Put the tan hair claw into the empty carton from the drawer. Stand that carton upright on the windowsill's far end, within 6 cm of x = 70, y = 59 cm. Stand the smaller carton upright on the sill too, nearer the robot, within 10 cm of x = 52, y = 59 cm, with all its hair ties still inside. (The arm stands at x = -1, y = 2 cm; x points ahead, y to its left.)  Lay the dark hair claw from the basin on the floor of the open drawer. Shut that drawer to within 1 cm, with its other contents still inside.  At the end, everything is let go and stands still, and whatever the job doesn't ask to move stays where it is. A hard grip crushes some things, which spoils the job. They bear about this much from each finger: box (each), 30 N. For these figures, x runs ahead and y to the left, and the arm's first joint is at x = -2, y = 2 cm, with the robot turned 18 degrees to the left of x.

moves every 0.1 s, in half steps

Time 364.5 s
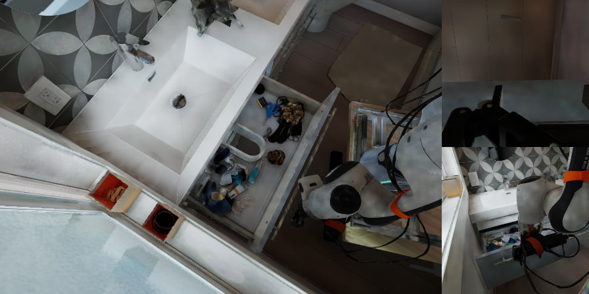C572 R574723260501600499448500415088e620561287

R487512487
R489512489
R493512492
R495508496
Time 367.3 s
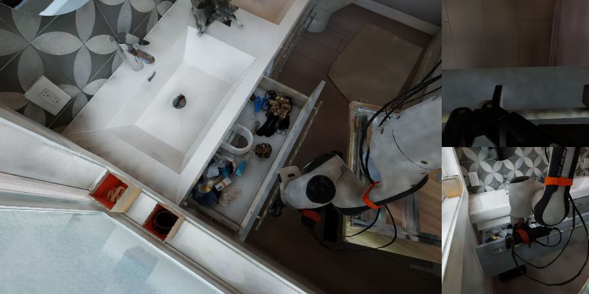C572 R555724269494600503447499415088e614565288

R400506562506498505500
R415508553505498504500
R413510556505498504500
R409510558505498504500
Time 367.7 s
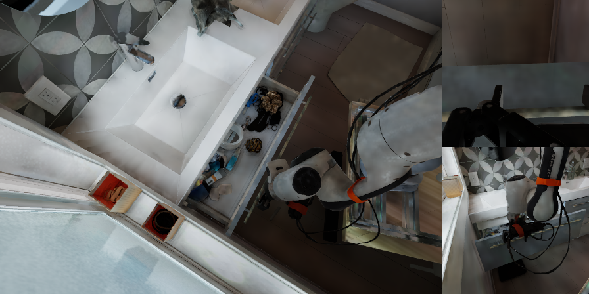C572 R543724276490599504447498415088e610567290

R418510552506498502500
R410510556506498502500
R404510560506498505500
R415510553505498504500
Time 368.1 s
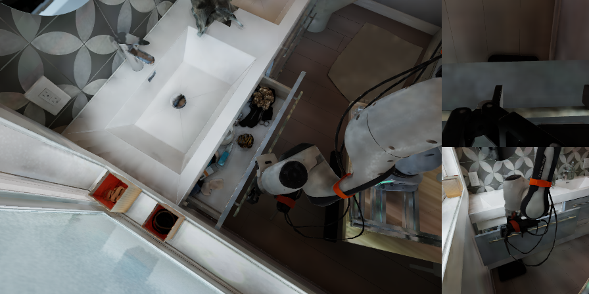C572 R533724282488599507447499415088e606569291

R409510558506498505500
R403510561506498505500
R414510554505498504500
R409510558505498504500
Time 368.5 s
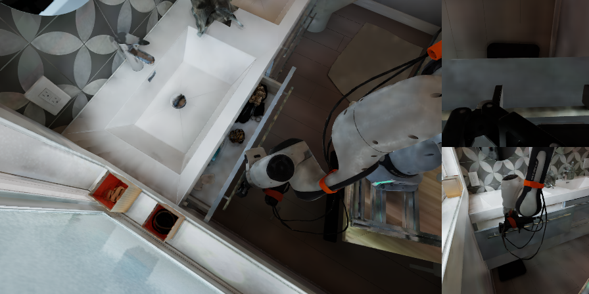C572 R524724288485598508447499415088e603572292

R404510560505498504500
R415510553505500504500
R416510551
R422510548505500504500
